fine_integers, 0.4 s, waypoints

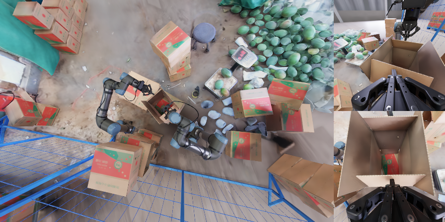R 249 -181 580, 20 28 -94, 80 -60 -1, 0. L 396 16 583, -22 -82 -53, -97 26 1, 0. Camera 137 -322 1641, 12 16 -98, 23 -97 -13
24948,-18082,58006,-26347,-13101,-4603,23,39640,1567,58301,13640,-17641,7467,0

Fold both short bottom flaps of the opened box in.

27190,-14954,52809,-26360,-13099,-4564,24,37288,-1376,53232,13638,-17613,7446,24
